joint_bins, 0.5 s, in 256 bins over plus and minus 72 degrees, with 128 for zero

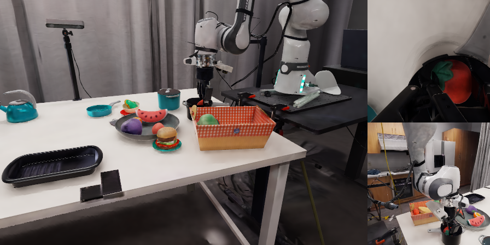R joints -18 21 6 -146 -7 167 8, 441 -77 65, 0 1 -100, 22 97 1, 43. Camera 990 777 392, -43 -82 -38, -88 47 0

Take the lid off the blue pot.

120 107 134 128 136 108 112 104
